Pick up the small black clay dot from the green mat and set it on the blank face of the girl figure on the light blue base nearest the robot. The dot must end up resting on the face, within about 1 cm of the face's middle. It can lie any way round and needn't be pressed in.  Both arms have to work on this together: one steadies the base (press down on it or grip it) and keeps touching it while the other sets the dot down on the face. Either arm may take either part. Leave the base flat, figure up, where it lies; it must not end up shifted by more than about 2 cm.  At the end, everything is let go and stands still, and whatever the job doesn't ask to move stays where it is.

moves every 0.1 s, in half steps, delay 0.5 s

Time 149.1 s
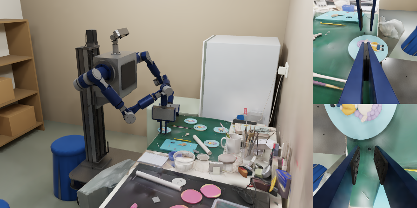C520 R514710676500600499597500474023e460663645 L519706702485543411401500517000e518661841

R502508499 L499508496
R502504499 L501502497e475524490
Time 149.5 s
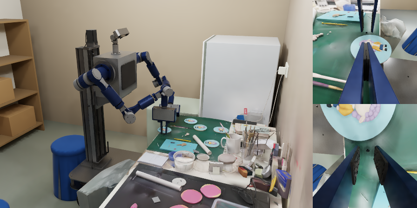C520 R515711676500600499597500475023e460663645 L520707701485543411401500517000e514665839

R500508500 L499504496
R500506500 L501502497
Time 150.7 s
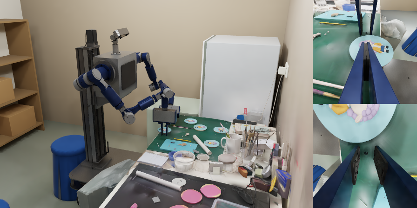C520 R516713676500600500597500474022e459664644 L520708699485543411401500517000e507672836

R500500500500500500483 L500504500
R500498500500500500483 L497508499
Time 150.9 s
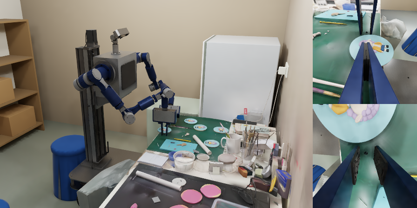C520 R516714676500600500597500474022e459664644 L520708699485543411401500517000e507672836

L497508499
L499506498
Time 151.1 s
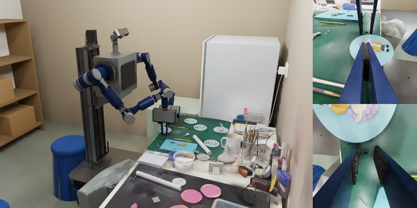C520 R516714676500600500597500474022e459664644 L520708699485543411401500517000e507672836

L500506500e485510495
L499506503e484510497
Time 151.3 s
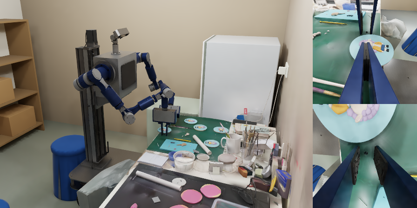C520 R516713676500600500597499474009e459664644 L520708699485543411401500517000e507672836

R500500500500500500506 L499508503
L501508502
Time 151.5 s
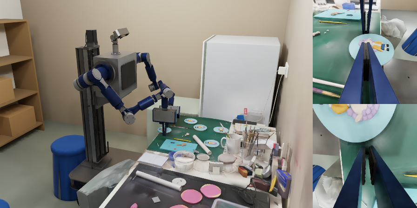C520 R516713676500600500597500474005e459664644 L520709699485543411401501517000e506672836

L500500500
L500500500
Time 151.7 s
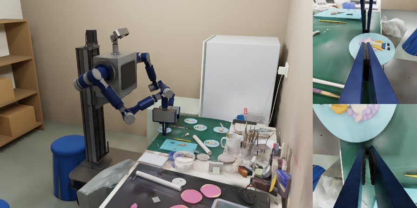C520 R516713676500600500597500474005e459664644 L520709699485543411401501517000e505673835

L500504500
hold
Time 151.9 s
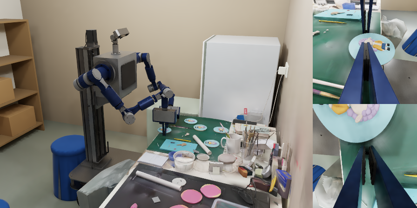C520 R516713676500600500597500474005e459664644 L520709699485542410401500516000e504674835

L501502502
L499504503
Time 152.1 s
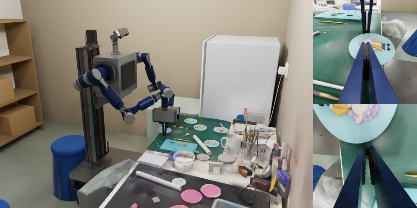C520 R516713676500600500597500474005e459664644 L520709699485542410401500516000e504674835

L499504503
hold
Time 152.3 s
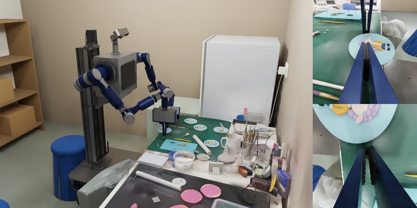C520 R516713676500600500597500474005e459664644 L520709698485542410401500516000e504674835

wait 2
R501482515
R504462528
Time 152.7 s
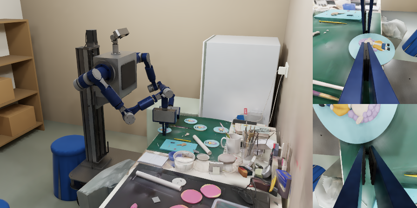C520 R516713676500600500597500474005e459664644 L520709699485541410401500516000e504674835

R504474528500508500500
R502492525500514500500
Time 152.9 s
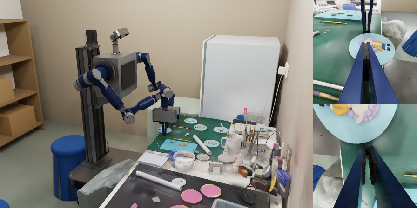C520 R516713676500600500597500474005e459664645 L520709699485541410401500516000e504674835

R501498521500514500500
R502500516500514500500
R502500516500512500500
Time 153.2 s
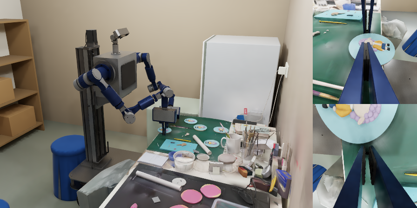C520 R516710678500600500597500474005e460662646 L520709699485541410401500516000e504674835

R501500515500510500500
R501500515502510499500
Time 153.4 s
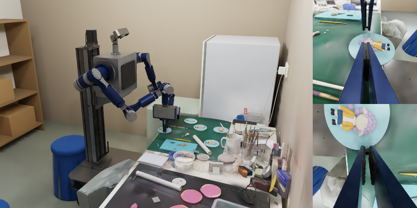C520 R516709681500600499595500469005e461661649 L520709699485541410401500516000e504674835

R500500513502510499500
R501498510500508500500
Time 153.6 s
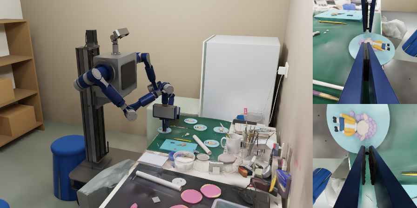C520 R516709682500600499593500464005e461660651 L520709699485541410401500516000e504674835

R501498510500508500500
R501500508500506500500
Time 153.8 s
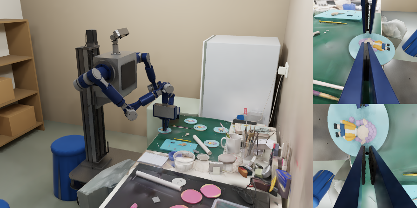C520 R516709684500600499592500460005e461660652 L520709699485541410401500516000e504674835

R501500508500506500500
R501500508500508500500
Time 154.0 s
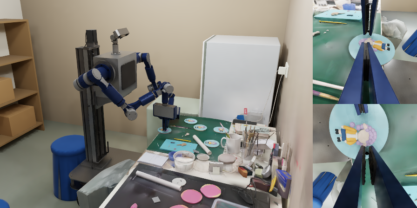C520 R516709685500600499590500457005e461660653 L520709699485541410401500516000e504674835

R501500508500506500500
R501500510500506500500
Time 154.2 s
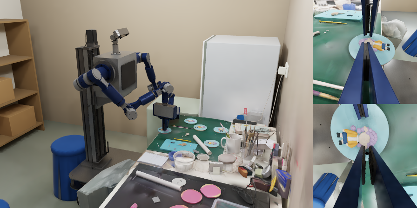C520 R516709686500600499589500454005e460660654 L520709699485541410401500516000e504674835

R501500510500508500500
R501500508500508500500
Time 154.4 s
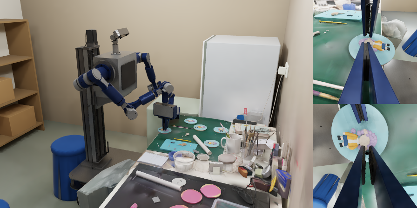C520 R516709687500600499588500452005e460659655 L520709699485541410401500516000e504674835

R501498508500506500500
R501498510500506500500
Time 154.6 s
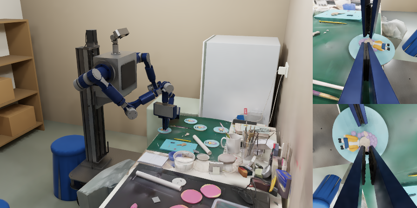C520 R517709688500600499587500450005e460659656 L520709699485541410401500516000e504674835

R501500508
hold
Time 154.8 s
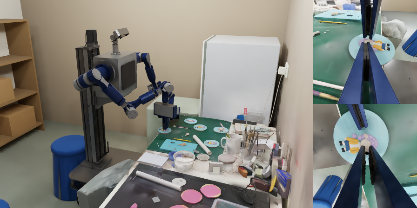C520 R517709689500600499585500447005e460659657 L520709699485541410401500516000e504674835

hold
hold
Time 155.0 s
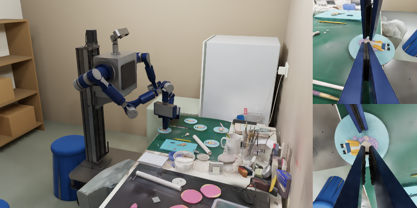C520 R517709690500600499584500445005e460658658 L520709699485541410401500516000e504674835

hold
R500504500
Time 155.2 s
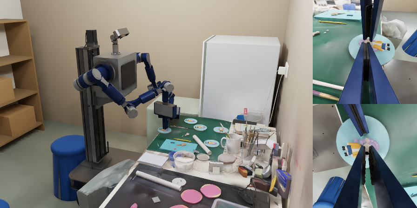C520 R517709691500600499583500444005e460658658 L520709699485541410401500516000e504674835

R501506502
R501508502
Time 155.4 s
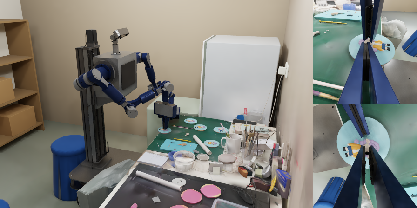C520 R517709691500600499583500444005e460658659 L520709699485541410401500516000e504674835

R500506500
R500506500
R500508500
R500508500
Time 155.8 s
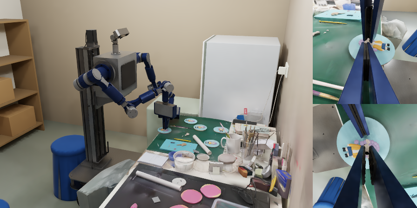C520 R517709691500600499583500444005e460658659 L520709699485541410401500516000e504674835

R500508500
R500508500
